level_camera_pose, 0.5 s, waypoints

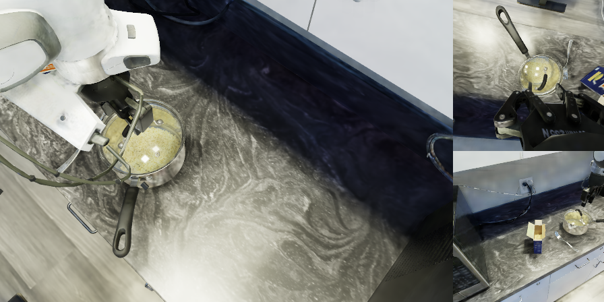R -169 517 329, 0 100 8, -83 -5 56, 60. Camera 722, 1 89 46, 100 -1 0
R458629332500600508417495556060

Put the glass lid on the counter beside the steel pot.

R461627341500600500432500573060
